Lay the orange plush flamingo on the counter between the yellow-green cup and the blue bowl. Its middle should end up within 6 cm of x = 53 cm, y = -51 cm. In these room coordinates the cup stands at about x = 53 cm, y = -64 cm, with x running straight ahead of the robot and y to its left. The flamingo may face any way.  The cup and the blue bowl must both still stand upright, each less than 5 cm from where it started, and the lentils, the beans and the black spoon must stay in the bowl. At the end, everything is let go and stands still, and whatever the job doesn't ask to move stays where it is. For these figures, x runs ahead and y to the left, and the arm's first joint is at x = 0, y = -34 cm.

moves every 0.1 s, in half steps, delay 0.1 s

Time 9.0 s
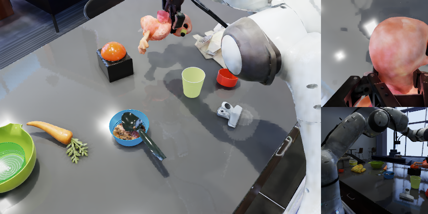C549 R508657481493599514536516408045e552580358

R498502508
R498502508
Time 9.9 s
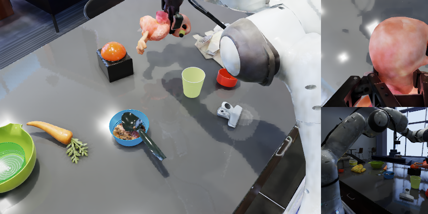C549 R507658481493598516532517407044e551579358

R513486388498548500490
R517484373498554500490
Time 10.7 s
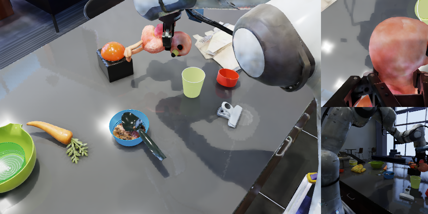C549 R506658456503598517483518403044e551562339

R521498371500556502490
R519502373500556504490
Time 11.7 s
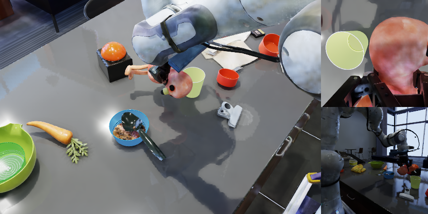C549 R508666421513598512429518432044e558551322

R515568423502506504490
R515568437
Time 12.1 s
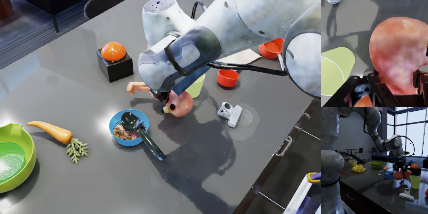C549 R509677413512598513427517433044e558550321

R507548476
R503542484
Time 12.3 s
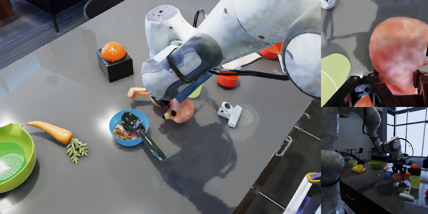C549 R510681411511599513427517433044e558550321

R502538488
R500532488
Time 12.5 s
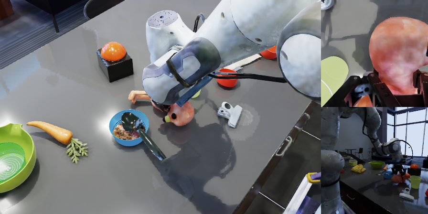C549 R510684411511599513427517433044e557551322

R500526488
R500520488
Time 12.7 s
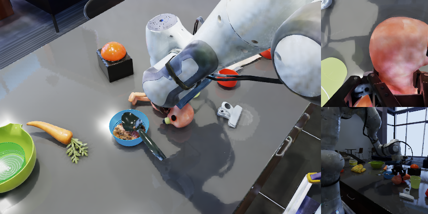C549 R510685411511598513428517433044e556552323

R503520486
R503518486
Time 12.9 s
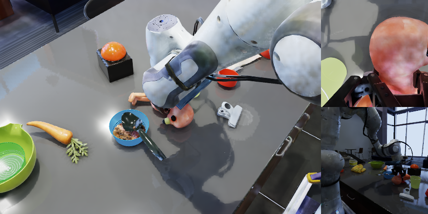C549 R510685411511598513428517433044e556552323

R503518486
R503518486
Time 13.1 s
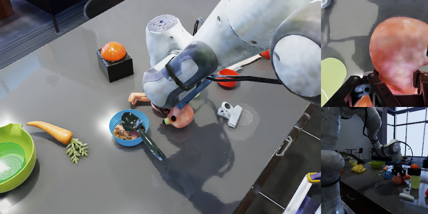C549 R510686411511598514427517433044e556552323

R503518486
R502516488
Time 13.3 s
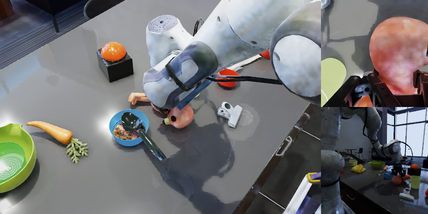C549 R510686411511598514427517434044e556552323

R502514490
R502512492
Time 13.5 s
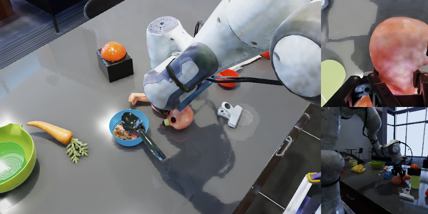C549 R510686410511598514426517435044e556552323

R502510492
R502510492
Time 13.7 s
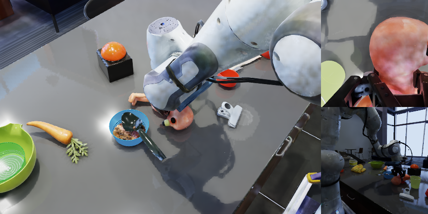C549 R510687410511599514426517435044e556552323

R502508494
R502508494
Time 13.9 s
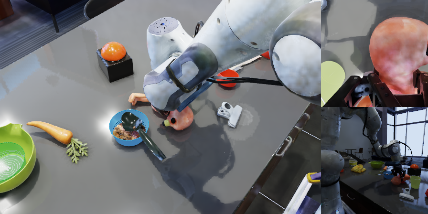C549 R510687410511599514426517435044e555552323

R502508494
R502506494
R502506494
R502506494
R502506494
R502506494
R502506494
R502506494
R502506494498498498540
R502506494498498498540
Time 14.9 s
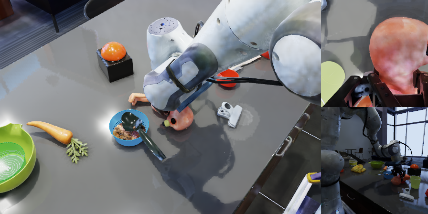C549 R510687410511599513426517435044e555552323

R502506494498498498540
R502504496498498498532
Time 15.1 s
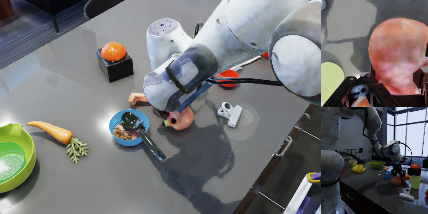C549 R510688409511599513426517435058e555552323

R502496502500498500520
R502486506500500500508
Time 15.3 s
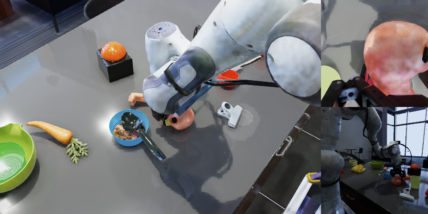C549 R510690408512599512427517434080e554553324

R500480510
R500480510
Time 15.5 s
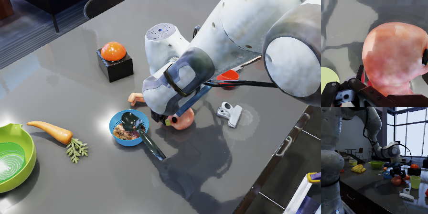C549 R510690408512599512427517434084e554553324

R500480508
R502482504
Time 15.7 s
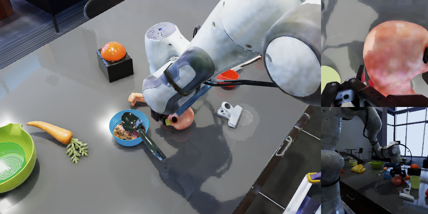C549 R510690409512599512427517434084e554553324

R502486500
R504490496
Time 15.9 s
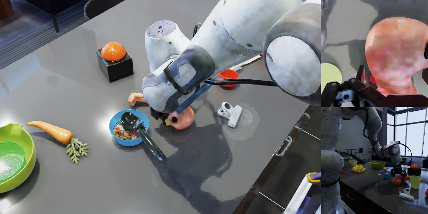C549 R510689410512599513426517434084e554553324

R504494496
R502484494
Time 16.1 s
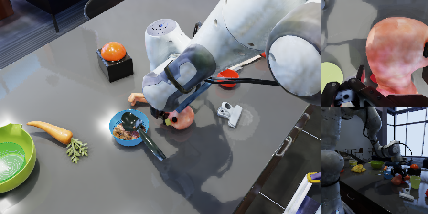C549 R510688410512599513426517435084e555552324

R498472494
R494448492
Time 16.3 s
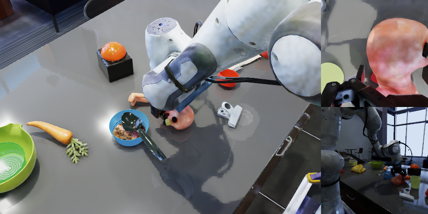C549 R510687409512599512426517435084e555552323

R490428490
R487404487
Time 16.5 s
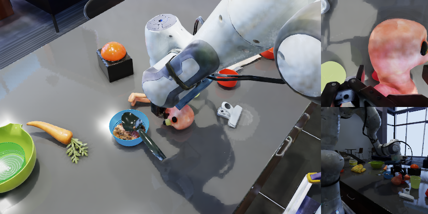C549 R510684409512599512426517435084e557551322

R485390483
R487380485
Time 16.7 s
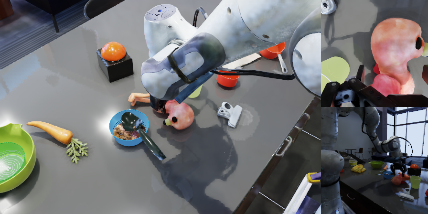C549 R510677409512599512426517434084e560549319

R488378488
R490402492
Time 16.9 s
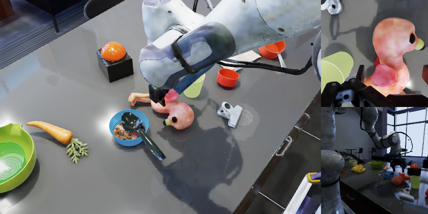C549 R510667408512599512427517434084e564547315

R488426494
R488462496
